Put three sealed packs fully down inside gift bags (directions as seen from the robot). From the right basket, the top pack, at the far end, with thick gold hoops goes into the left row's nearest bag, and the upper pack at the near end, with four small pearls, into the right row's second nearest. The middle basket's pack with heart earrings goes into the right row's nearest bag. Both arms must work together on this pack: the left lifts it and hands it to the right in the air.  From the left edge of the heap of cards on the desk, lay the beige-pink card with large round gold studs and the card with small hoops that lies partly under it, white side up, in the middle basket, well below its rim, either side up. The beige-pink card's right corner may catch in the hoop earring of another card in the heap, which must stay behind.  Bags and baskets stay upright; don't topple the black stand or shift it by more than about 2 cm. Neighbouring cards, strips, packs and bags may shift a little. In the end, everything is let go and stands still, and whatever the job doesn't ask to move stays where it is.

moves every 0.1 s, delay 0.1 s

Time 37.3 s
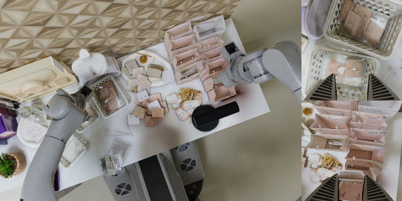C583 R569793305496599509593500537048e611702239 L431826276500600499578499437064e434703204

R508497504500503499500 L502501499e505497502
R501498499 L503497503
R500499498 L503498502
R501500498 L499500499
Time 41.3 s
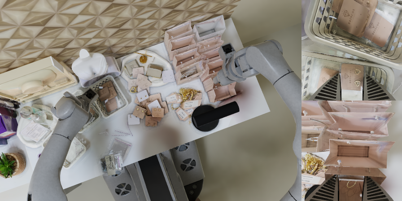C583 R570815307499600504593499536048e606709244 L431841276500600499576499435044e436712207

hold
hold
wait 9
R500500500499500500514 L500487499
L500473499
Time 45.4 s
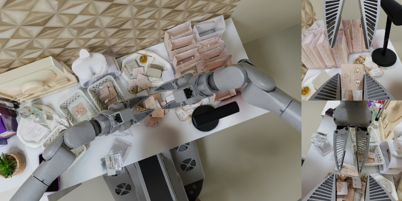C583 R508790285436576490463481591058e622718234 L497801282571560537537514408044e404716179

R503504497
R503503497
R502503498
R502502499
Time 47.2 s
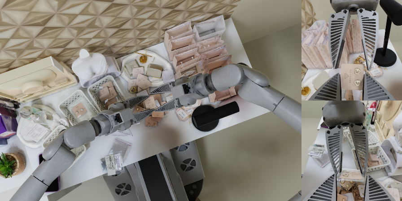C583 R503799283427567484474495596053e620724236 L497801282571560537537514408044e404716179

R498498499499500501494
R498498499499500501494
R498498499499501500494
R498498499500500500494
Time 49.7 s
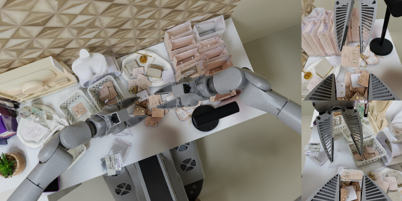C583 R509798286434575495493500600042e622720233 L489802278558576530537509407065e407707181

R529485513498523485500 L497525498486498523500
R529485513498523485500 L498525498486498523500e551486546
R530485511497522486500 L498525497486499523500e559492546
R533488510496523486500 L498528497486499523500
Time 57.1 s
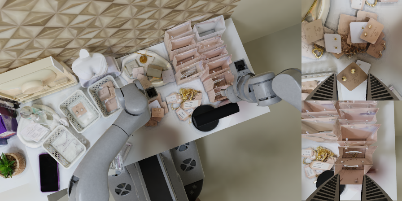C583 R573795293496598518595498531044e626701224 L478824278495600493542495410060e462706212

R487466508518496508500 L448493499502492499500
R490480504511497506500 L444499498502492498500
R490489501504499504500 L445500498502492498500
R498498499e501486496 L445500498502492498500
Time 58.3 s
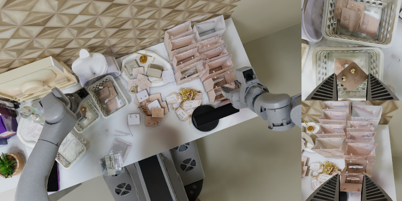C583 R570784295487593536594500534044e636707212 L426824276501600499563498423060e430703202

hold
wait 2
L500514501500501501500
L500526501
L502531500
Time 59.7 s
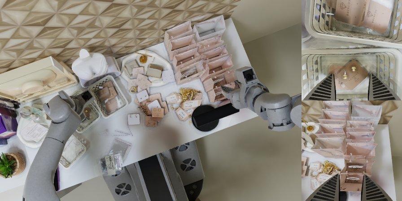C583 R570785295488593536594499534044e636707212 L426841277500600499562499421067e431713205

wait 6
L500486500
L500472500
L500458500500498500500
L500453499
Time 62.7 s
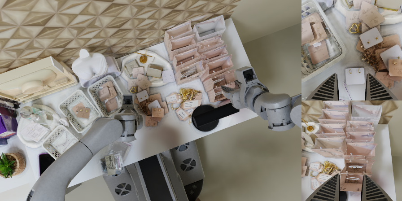C583 R570785295488593536594499534044e636707212 L479828273500599515600500499056e437700205

L502499500
hold
hold
hold
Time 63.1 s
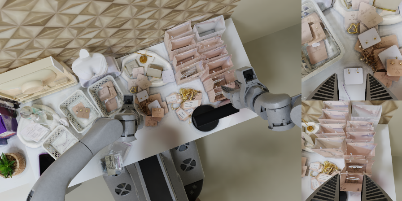C583 R570785295488593536594499534044e636707212 L480828272501599515600499499056e439702206

hold
L501513499493497500500
L502526498487495500500
L502532497489497501500
L502530496493498500500
L501526496496499500500
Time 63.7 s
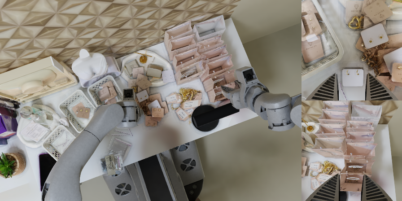C583 R570785295488593536594499534044e636707212 L480837273501600502600499506056e447709211

L501524497
L501515498
L500507498
L499502499
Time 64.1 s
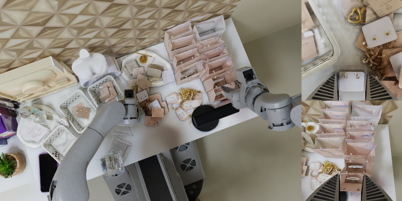C583 R570785295488593536594499534044e636707212 L481843272502600501600498506056e449714212

L498502500
L498502500
L498502499
hold
hold
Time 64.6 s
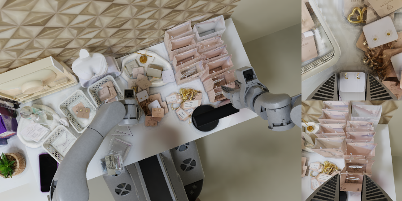C583 R570785295488593536594499534044e636707212 L480843272501600501600499506056e449714212

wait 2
L500501500
L500502500
L500502500500500500495
L500501501501500500495
L501499500500500500494
L501498501500500500494
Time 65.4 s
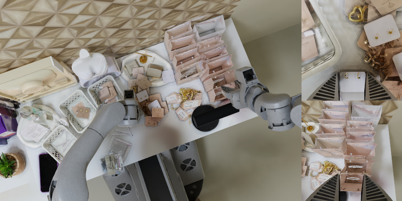C583 R570785295488593536594499534044e636707212 L480844272501600501600499505050e449714212

L501499501500500500494
L501499500500500500494
L501499500500500500495
L500499500500500500495
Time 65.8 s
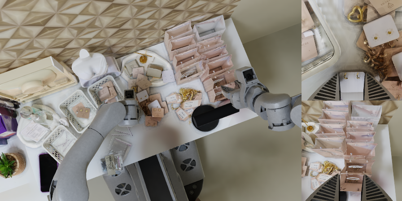C583 R570785295488593536594499534044e636707212 L480844272501600501600499505048e449713212

L500484500501500500507
L501469500
L499455503506501500500
L498450504511504500500
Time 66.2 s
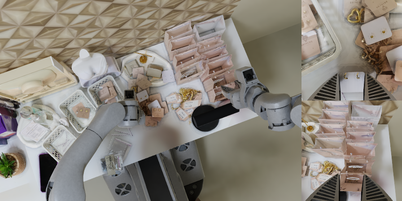C583 R570785295488593536594499534044e636707212 L481834271501600503600499504048e445707209

L480455508511504501500
L465464511509502500500
L451480512505500500500
L444492511e481497488
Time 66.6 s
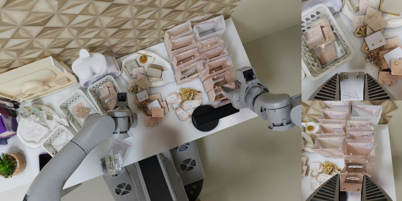C583 R570785295488593536594499534044e636707212 L470821274501599515600499499048e434697202

L440498512
L440497512
L440499510
L441501509
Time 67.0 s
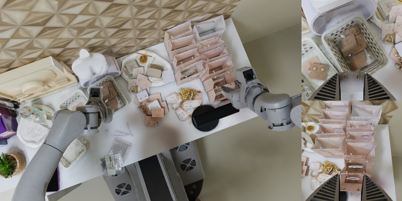C583 R570785295488593536594499534044e636707212 L449820278501599516600500499048e429698199

L442501509
L443501508
L458508505
L474516503
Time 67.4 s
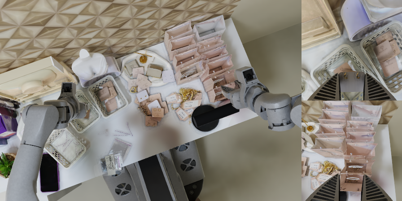C583 R570785295488593536594499534044e636707212 L426821282500599516600500500048e426701199

L490512501
L498504500
hold
hold
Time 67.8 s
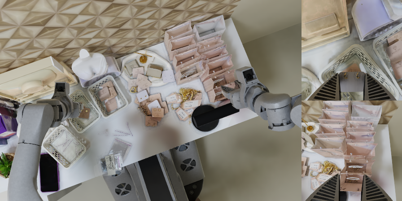C583 R570785295488593536594499534044e636707212 L421824283501599515600499500048e427705201

L500511500
L500522499500498500500
L500526499
L501526499
L501523499
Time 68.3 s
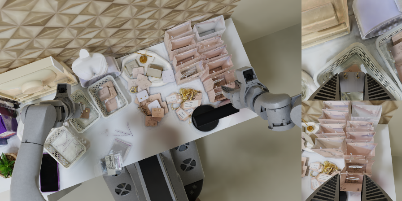C583 R570785295488593536594499534044e636707212 L422833282500599515600499502048e426709202

L500521500
L499512501500500500514
L500505501500500500509
L499500501500500500505
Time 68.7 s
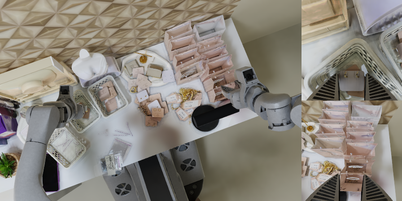C583 R570785295488593536594499534044e636707212 L422838282501599515600499502054e427712203

hold
hold
hold
hold
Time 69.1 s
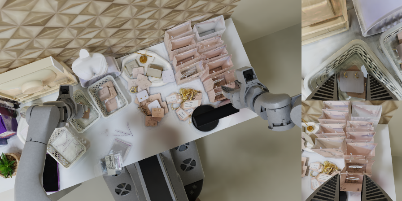C583 R570785295488593536594499534044e636707212 L422838282501599515600499502057e427712203

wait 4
L500489500
L500478500
L502466499
L504459496
L505457490
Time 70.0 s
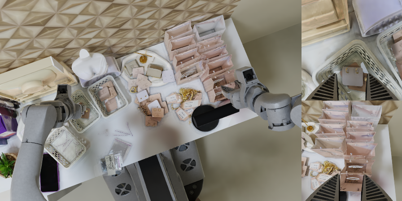C583 R570785295488593536594499534044e636707212 L422830281501599514600499502057e426707201

L507458485
L506465485
L504472486
L502484493
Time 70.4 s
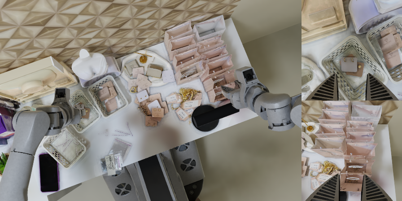C583 R570785295488593536594499534044e636707212 L424815274501599514600499502057e421698194

L501492499e501491496
L501497501e503494499
L505496504
L504497503
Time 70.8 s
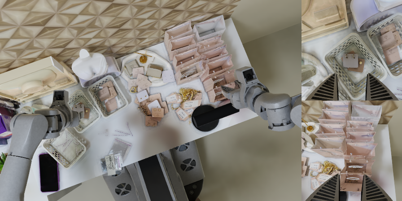C583 R570785295488593536594499534044e636707212 L424814273500599514600500502057e421695192

L503498502
L502499501
L502499501
hold
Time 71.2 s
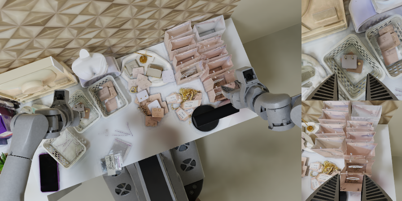C583 R570785295488593536594499534044e636707212 L425813274501599515600499502057e421695192

hold
hold
hold
hold
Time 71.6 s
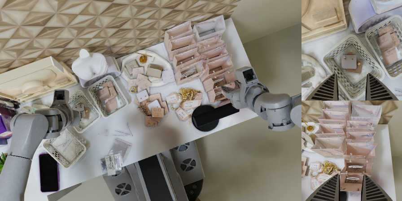C583 R570785295488593536594499534044e636707212 L425813274501599515600499502057e421695192

hold
hold
hold
hold
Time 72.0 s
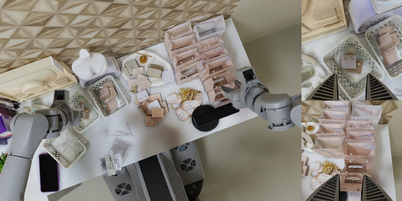C583 R570785295488593536594499534044e636707212 L425813274501599515600499502057e421695192

hold
hold
hold
hold
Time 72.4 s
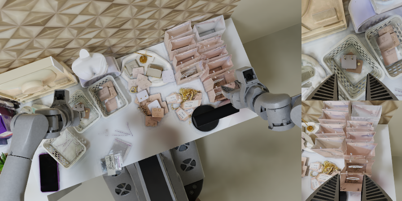C583 R570785295488593536594499534044e636707212 L425813274501599515600499502057e421695192

done
